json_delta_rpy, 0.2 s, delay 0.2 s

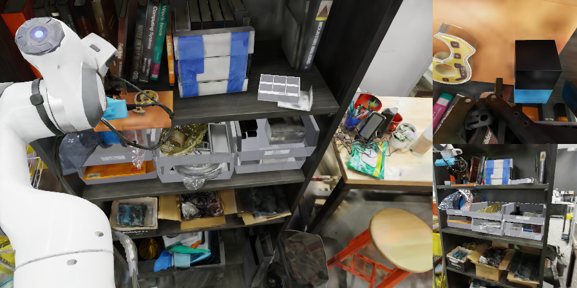R 510 373 552, 52 17 -84, -32 95 0, 70. Camera -16 3 1053, 63 8 -77, 13 -99 1

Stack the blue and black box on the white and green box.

{"arm": {"rotation": {"roll": 0.2, "pitch": -0.1, "yaw": -0.2}, "grip": 0.28}}
